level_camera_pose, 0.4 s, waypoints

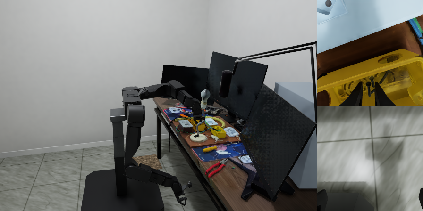R 170 1213 1373, 37 92 8, 19 1 -98, 99. L 305 761 1663, 17 98 -2, -9 -1 -100, 13. Base. Camera 815, 0 34 94, 100 0 0
R542803593537592508519501402099 L576690666517598498491499400013 B500500500

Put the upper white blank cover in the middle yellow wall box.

R542803593538592508519501402099 L576687665518598498491499400030
